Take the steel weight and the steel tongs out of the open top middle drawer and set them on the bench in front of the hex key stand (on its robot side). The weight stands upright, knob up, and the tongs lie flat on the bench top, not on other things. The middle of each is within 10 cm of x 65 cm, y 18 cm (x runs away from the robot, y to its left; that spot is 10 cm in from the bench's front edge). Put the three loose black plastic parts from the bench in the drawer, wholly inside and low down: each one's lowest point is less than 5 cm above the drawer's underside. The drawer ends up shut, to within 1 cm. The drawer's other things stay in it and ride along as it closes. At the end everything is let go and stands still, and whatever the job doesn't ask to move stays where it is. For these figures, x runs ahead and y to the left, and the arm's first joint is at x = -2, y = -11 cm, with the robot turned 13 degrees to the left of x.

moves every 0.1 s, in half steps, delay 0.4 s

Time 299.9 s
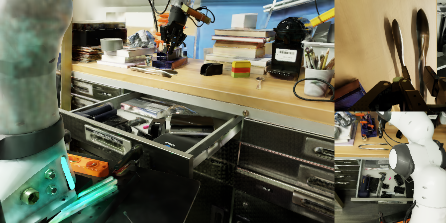C521 R503539521472595487428470438026e478461419

R551498496498554490505
R545498499500556489507
R542498502500556489500
R541498501497556489506
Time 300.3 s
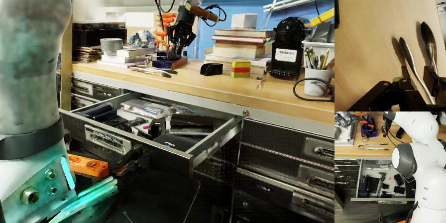C521 R511539519473596490416472454027e480459417

R542498502497556489500
R543498505497556489507
R543498508500556489500
R541498509498556487506
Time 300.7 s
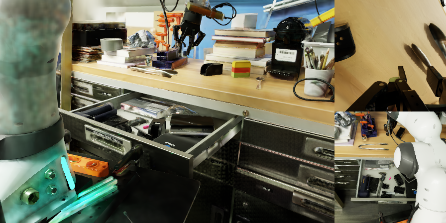C521 R518539518476597495406476478034e481457415

R541498509498556487500
R540498511498556487507
R540498513498556487500
R540498513498556487506
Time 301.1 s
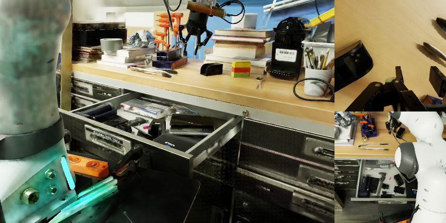C521 R525539517480598498402480505042e481456414

R541498515498556487500
R543496516498556487507
R544496518498556487500
R544494520498556487506
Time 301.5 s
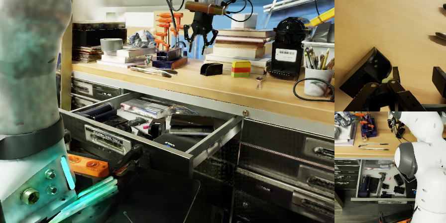C521 R531539517485599500406485532049e481456414

R546496525498554487500
R546500527500552489507
R542506529500546489500
R536510529500538492500
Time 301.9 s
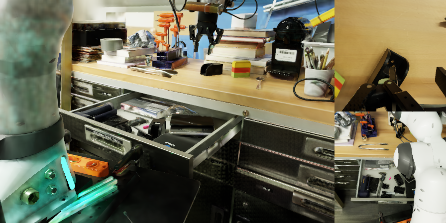C521 R537538516490599500418492557056e481456415

R523510528500526494500
R519508527500522494500
R519506524500522494500
R520504522498524493500
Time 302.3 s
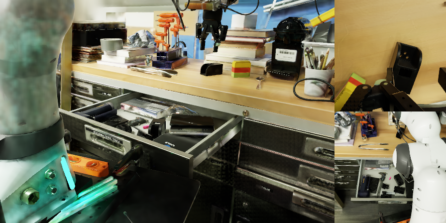C521 R544537516495600500435496576063e480457416

R520504522497526494500
R516506521499520496500
R510508521499514496500
R506508520500508497500
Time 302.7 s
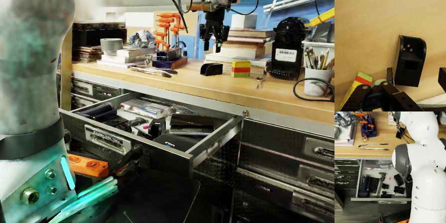C521 R547537517498600500444498583063e481460417

R502508518
R500506517
R500504517
R500504517
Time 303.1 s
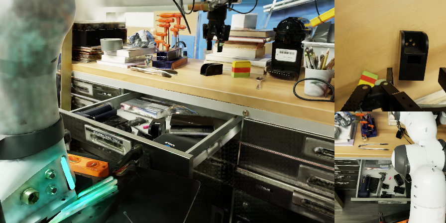C521 R549537517499600500452500588063e481462418

R502500516
R503498508
R504496504
R504496499
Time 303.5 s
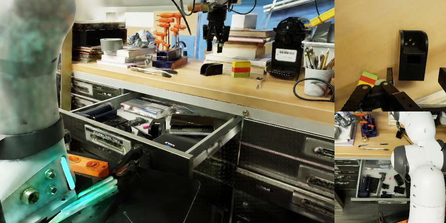C521 R549538518499600499453501588063e481464419

R503496497
hold
hold
hold
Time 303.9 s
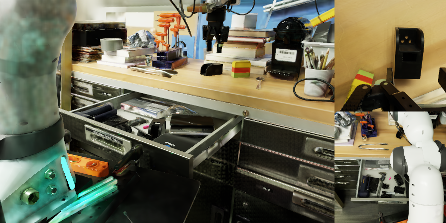C521 R549538520500600500453500588063e481466420

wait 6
R496500499
R496500499
R496500499
R496500499
hold
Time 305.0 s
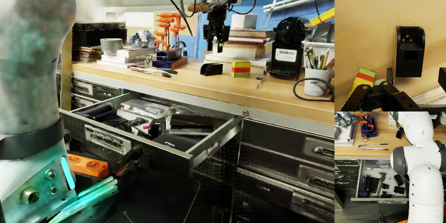C521 R550538520500600500454500589063e482467420

hold
hold
R500496500
R501496499
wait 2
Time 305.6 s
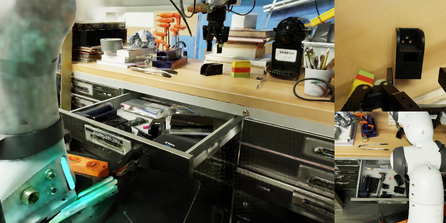C521 R549539520500600499454500589063e482466420

hold
hold
hold
hold
R500528503
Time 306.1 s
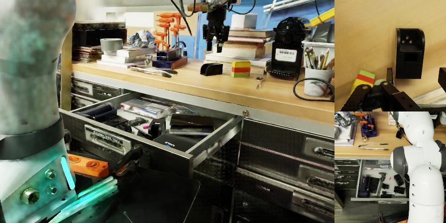C521 R549538519499600499454500589063e481466420

R499550501501502499500
R497552500
R497554497499504499500
R496548499
R497542500500506500500
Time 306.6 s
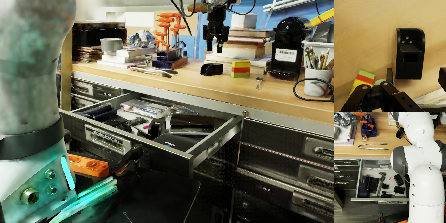C521 R549539519500600500453500588063e481466420

R497538503501506499500
R499534504501508499500
R499524504500508500500
R499518504500506500500
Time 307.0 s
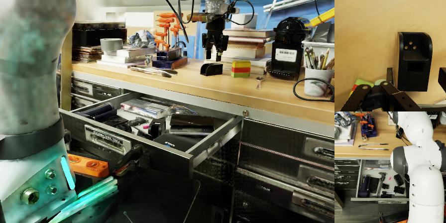C521 R549547519499600500453500589063e481466420

R499518507
R500522508501506499500
R500526508501506499500
R500526508501506499500
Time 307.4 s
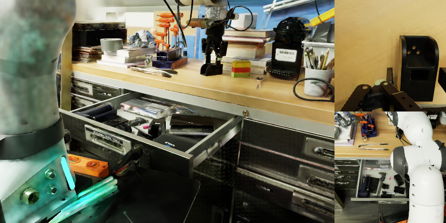C521 R548552518499600499454500589063e481466420

R500520508
R502514510
R502508510
R502506510
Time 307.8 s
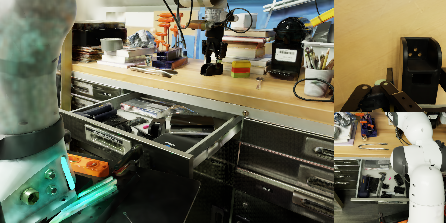C521 R548554518500600500454500589063e481466420

R502506510
R502506510
R502506510
R502506510
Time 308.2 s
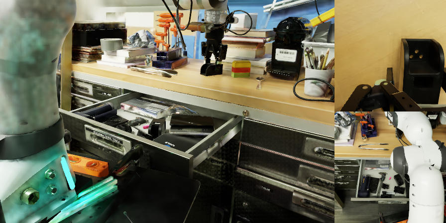C521 R548555518500600500454500589063e481466420

R503506508
R503504508
R504502507
R504498504
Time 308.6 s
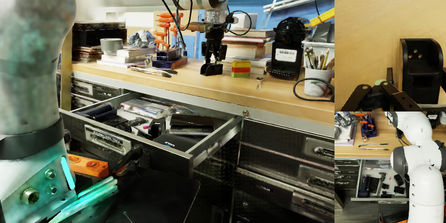C521 R548555518499600500456500590063e481466420

R504498501
R504498499
R501498496
R499500496
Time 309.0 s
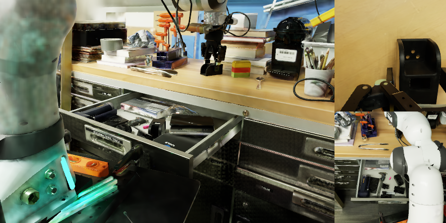C521 R548556519500600500457500590063e481467421

R499500496
R497500497
R499500496
R499500496
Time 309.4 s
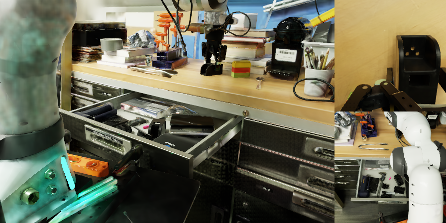C521 R549556519500600501457500590063e481468421

R499500496
R497500497
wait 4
R500498500500500500460
R500498500500500500460
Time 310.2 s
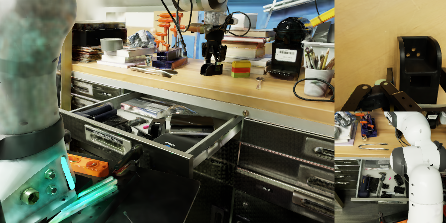C521 R548556519500600500457500590063e481468421

R500498500500500500460
R500498500500500500460
R499500499500500500460
R500500500500500500460
R500500500500500500460
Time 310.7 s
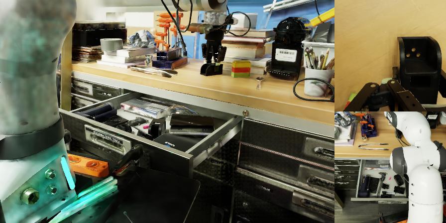C521 R548556519500600500457500590047e481468421

hold
hold
R500500500
hold
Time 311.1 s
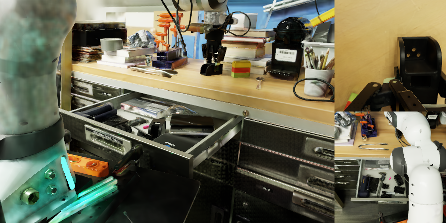C521 R548556519500600500457500590045e481467421

R499472499
R499446499
R470420485500496500490
R440402470500492500490
R414422456499488501490
R396450441497486500490
R390478433497484500490
R414496439499488499490
R415502438499486499490
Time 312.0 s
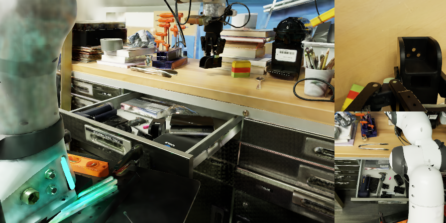C521 R546547520500600501455499590045e479462419

R415502438500486497490
R410500438503484497490
R424496446501486496490
R420494445503486494490
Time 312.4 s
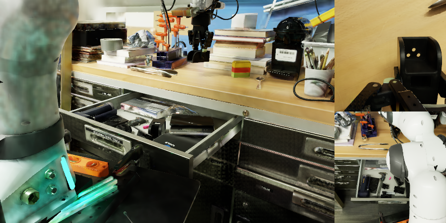C521 R532542515499600499451500587045e473449414

R418492444503484494490
R410494441503482494490
R427494449503484494490
R425494448501484493490
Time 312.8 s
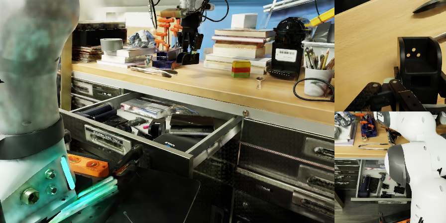C521 R521543509498600499447500585045e468440409

R424494446503484491490
R415494444503482491490
R431494450503484491490
R427494449503484491490
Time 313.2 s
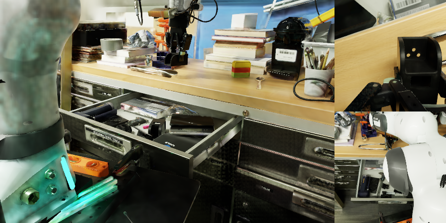C521 R510543504497600499443499582045e463434404

R425494448504484493490
R417496445504484493490
R434496453505486491490
R431502453505486491490
